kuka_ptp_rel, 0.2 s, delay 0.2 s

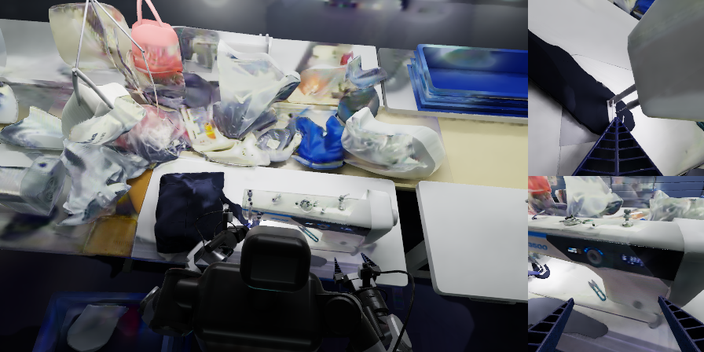R joints 65 -45 -13 -137 5 -16 -46, 243 -314 217, 93 27 -27, 28 -96 -1, 103. L joints -4 26 -28 -98 20 22 51, 420 84 21, 75 -44 -49, -11 -82 56, 0. Camera -154 -4 1401, 52 3 -86, 9 -100 2

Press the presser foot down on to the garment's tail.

L: PTP_REL {A1 -0.04, A2 -0.01, A3 0.10, A4 -0.24, A5 0.01, A6 -0.31, A7 0.06}
